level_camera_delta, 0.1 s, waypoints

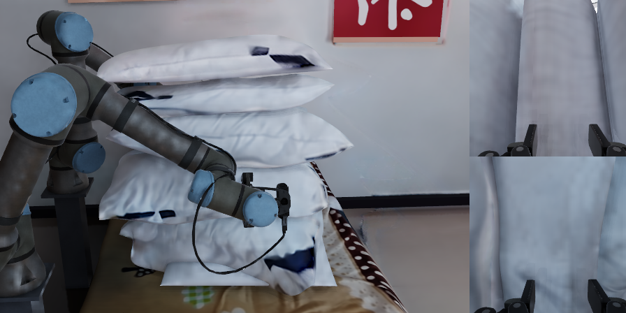R 31 599 1279, -7 35 93, 4 94 -35, 53. L -133 596 1765, 49 32 -81, 3 -94 -35, 52. Camera 950, 0 35 94, 100 0 0

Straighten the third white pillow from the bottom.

R503521498500500499499 L494519498500498500501
